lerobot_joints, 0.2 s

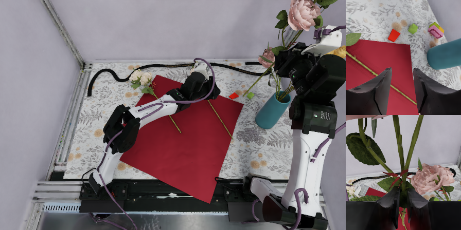R joints -12 63 89 -28 -14 12, 326 -322 489, 100 4 -2, 4 -98 -21, 7. L joints -48 126 102 2 -2 -35, 417 -177 179, 65 -66 -38, -45 -73 51, 34. Camera -152 -15 950, 49 3 -87, 2 -100 -3
{"right_j1.pos": -12.5, "right_j2.pos": 62.8, "right_j3.pos": 89.2, "right_j4.pos": -28.2, "right_j5.pos": -14.2, "right_j6.pos": 11.7, "right_grip.pos": 8, "left_j1.pos": -48.4, "left_j2.pos": 125.9, "left_j3.pos": 101.6, "left_j4.pos": 1.7, "left_j5.pos": -2.2, "left_j6.pos": -34.7, "left_grip.pos": 38}

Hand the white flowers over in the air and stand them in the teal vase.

{"right_j1.pos": -20.1, "right_j2.pos": 64.8, "right_j3.pos": 98.9, "right_j4.pos": -40.0, "right_j5.pos": 3.1, "right_j6.pos": 11.7, "right_grip.pos": 0, "left_j1.pos": -55.6, "left_j2.pos": 138.2, "left_j3.pos": 117.0, "left_j4.pos": -16.0, "left_j5.pos": -27.2, "left_j6.pos": -39.8, "left_grip.pos": 38}
